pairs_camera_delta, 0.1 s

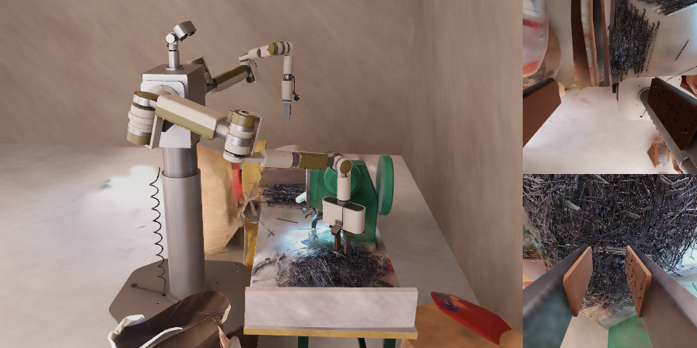R 276 250 1677, 4 92 38, -73 -23 64, 29. L 120 -274 2261, 0 94 35, -10 35 -93, 84. Camera 901, 0 -94 -34

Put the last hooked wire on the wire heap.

R: position x=-39 y=-16 z=+25 rotation rx=+8.3 ry=+0.8 rz=-8.0 grip=-1 | L: rotation rx=+0.0 ry=+0.0 rz=+0.1
